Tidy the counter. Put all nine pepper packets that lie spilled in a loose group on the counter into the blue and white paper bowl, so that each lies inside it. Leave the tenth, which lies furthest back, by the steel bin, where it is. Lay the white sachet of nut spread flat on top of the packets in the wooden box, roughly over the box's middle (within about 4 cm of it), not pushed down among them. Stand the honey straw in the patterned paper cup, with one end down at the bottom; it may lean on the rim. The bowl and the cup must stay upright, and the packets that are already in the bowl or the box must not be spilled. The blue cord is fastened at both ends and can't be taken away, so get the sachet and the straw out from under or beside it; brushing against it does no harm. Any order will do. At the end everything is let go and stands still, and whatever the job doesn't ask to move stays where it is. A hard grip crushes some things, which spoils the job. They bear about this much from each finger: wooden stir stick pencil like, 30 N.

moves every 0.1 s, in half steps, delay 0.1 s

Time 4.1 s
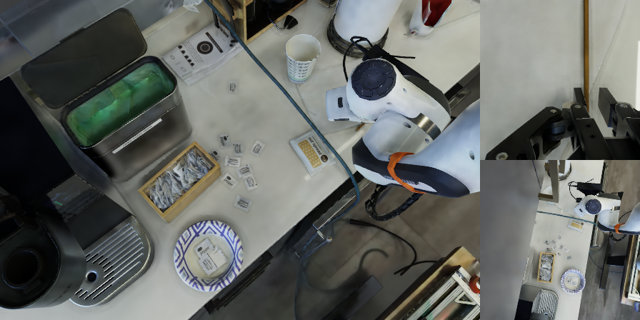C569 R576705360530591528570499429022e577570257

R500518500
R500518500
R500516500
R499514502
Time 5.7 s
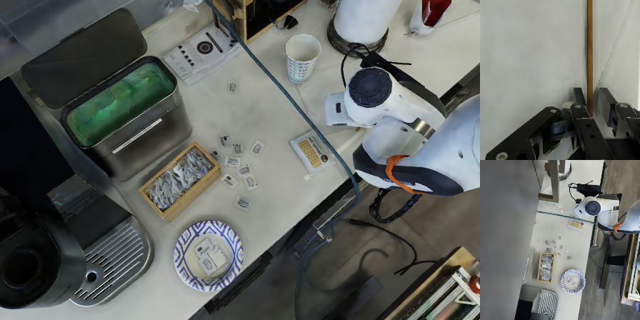C569 R576709360530591529570500429022e576572260

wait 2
R501502498500500500481
R501502498500500500481
R501502498500500500484
R501502498500500500495
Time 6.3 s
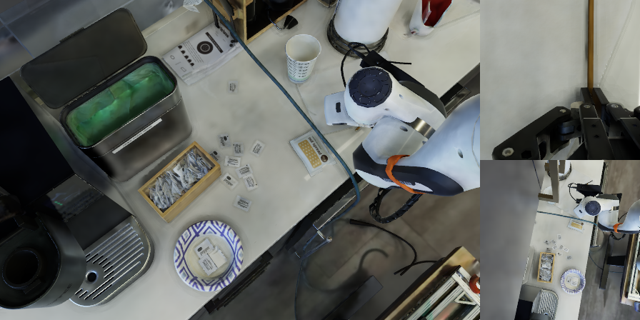C569 R576709360530591529570500429005e576572260

R491470501499504504500
R480436504499508508500
R449380521500528532500
R423330534499546548495
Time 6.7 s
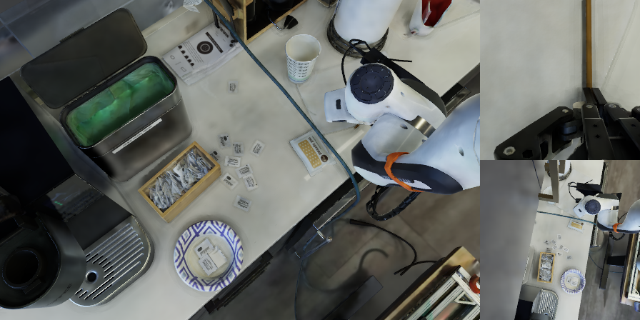C569 R574706362526592529567504426005e577570258

R409308546498558563495
R406310549496560568495
R412330549495562572495
R420352551494562574495
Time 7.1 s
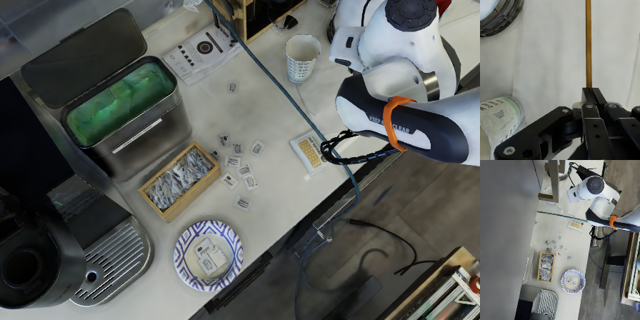C569 R561678373502596527535524410005e581566251

R430368553494562574495
R436374554494562576495
R439382551491562577495
R439386549491564577495
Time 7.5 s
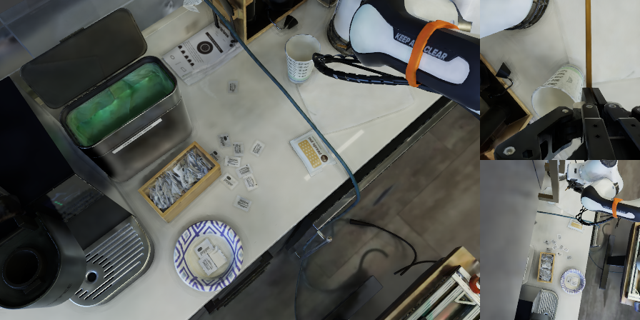C569 R554659384476592532494532405005e583565250

R436404546492564580495
R435418544492562580495
R429444542495562578495
R428464546496564577495
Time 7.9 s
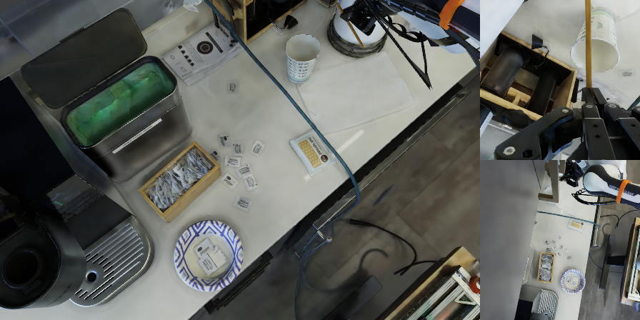C569 R548647392454578543453520414005e583566251

R413488539496552564495
R404506529496540549495
R405510519496524530495
R407506513496512518495
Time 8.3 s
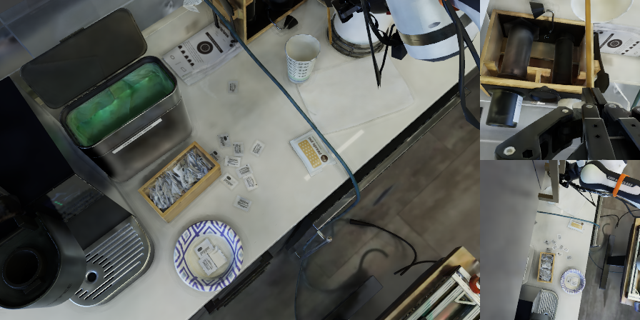C569 R538647397446565554431504428005e581567253

R429496510498506512495
R451488509499504510495
R468486506499504508495
R476486503500502506495
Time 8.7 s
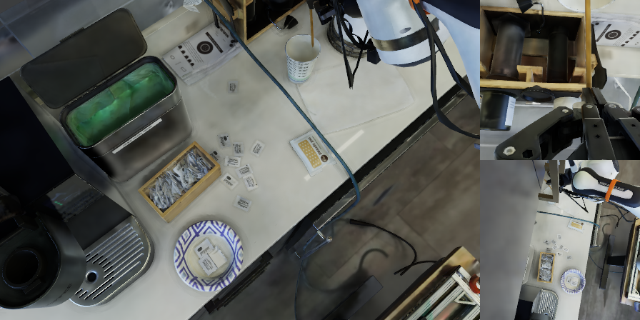C569 R532648398446564555430502429005e580568255

R475486500500502506495
R475488500500500506495
R477490499498500506495
R482494498
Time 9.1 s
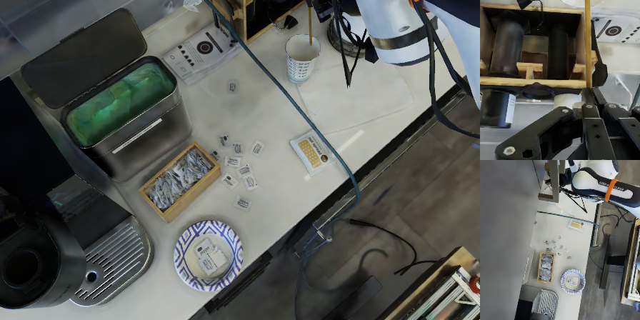C569 R531647399446563556429501429005e579568255

R490498499
R496500499
hold
hold
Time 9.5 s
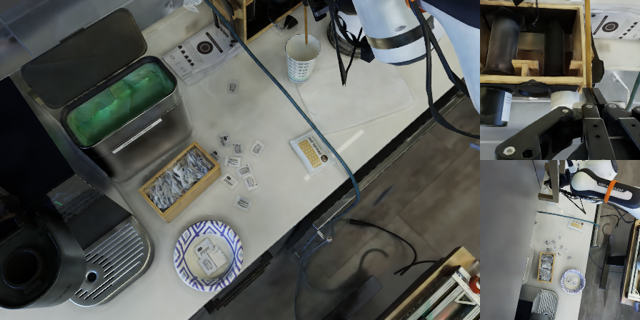C569 R529646399445563555429500430005e579569256

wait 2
R500522500
R500546500
R500578500
R502602501
R504614501
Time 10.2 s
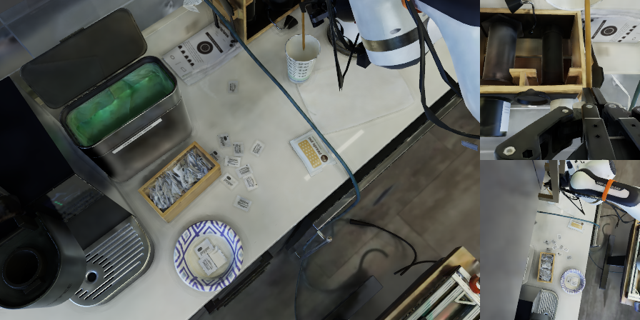C569 R528654398444562554429497430005e578571259

R508616503504500495495
R508602503506500496495
R507588504506498496495
R506562506506498496495
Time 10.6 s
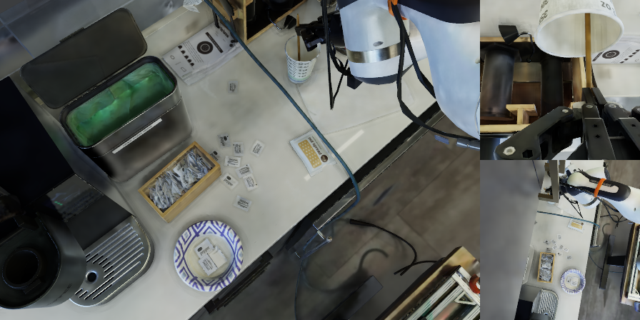C569 R529672398444563554429497430005e577575265

R506544508506498496495
R504522508506500496495
R504506506506500496495
R505498504506500496495
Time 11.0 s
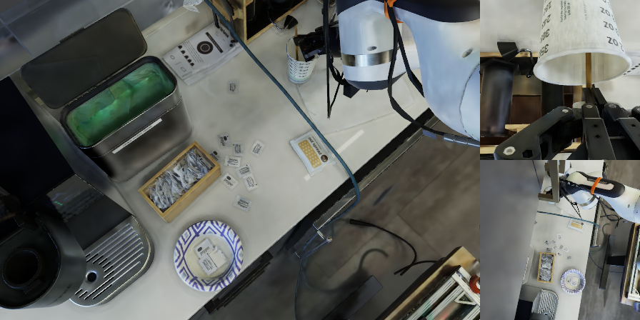C569 R529678398444563554429497430005e577577268

R505496504506500496495
R506498502506498496495
R506498502504498495495
R504500499
